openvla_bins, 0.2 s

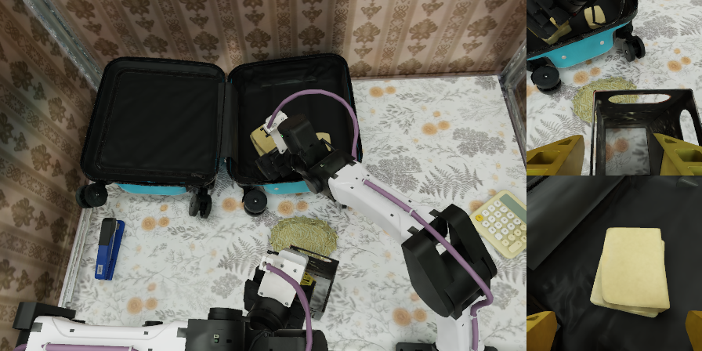R 37 -63 882, -35 -24 90, 79 -59 16, 82. L 46 169 638, 36 -40 84, 92 28 -27, 41. Camera 898, -10 -42 -90

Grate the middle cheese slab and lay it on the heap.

128 128 127 128 127 129 227 128 128 128 129 128 128 109
